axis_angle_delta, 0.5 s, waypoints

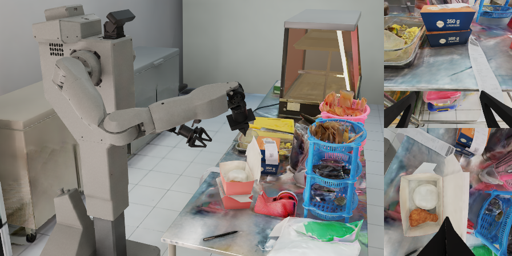R 719 -91 300, 8 45 -89, 87 40 28, 0. L 445 253 91, 93 1 -36, 1 -100 0, 89. Base. Camera 1109 -1684 917, -34 88 -34, 93 36 0

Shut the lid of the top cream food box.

right position: 6.6 2.2 -2.8; rotation: -0.48 0.88 0.01 4.5
base: 0.0 0.0 -0.2
